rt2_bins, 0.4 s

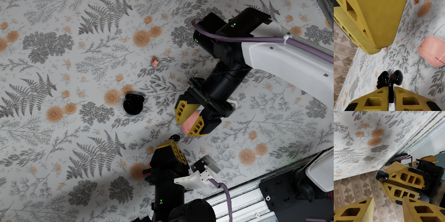R 207 -85 130, -42 74 -53, -91 -32 27, 29. L 185 -40 103, 85 -36 -37, -50 -40 -76, 4. Camera 133 -6 762, 18 -8 -98, -36 -93 1

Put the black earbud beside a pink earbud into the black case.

0 125 134 125 129 128 129 175 124 129 128 146 93 130 255
